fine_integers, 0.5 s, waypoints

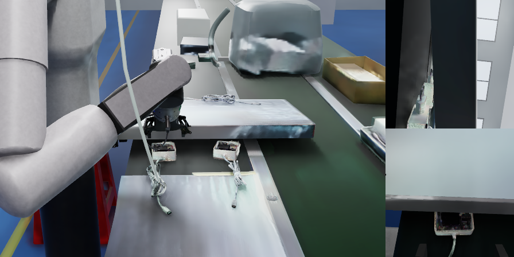R 217 57 95, -2 73 -69, 100 3 0, 70. L 102 147 66, 100 -2 -1, 1 14 99, 38. Camera 236 -973 506, 4 93 -36, 100 -4 0
21655,5676,9471,-17123,-17630,-7396,7040,10152,14741,6570,11180,12659,10913,3801

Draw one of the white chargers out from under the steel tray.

21637,5688,9474,-17132,-17634,-7400,7040,10150,14893,8005,10815,12908,10643,0
